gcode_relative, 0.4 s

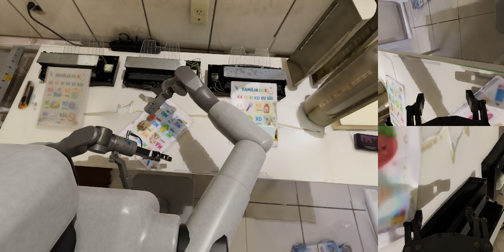R 535 15 42, 25 66 -71, 25 66 71, 72. L 221 -87 44, -6 -71 -70, 7 70 -71, 72. Camera 94 -201 762, 36 3 -93, 8 -100 0

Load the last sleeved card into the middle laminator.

T1 G91 G1 X-0.5 Y-18.4 Z0.2 A-0.1 B0.1 C2.0 S72.1
T2 G91 G1 X-4.0 Y15.7 Z-0.6 A-0.1 B0.4 C-0.9 S72.4
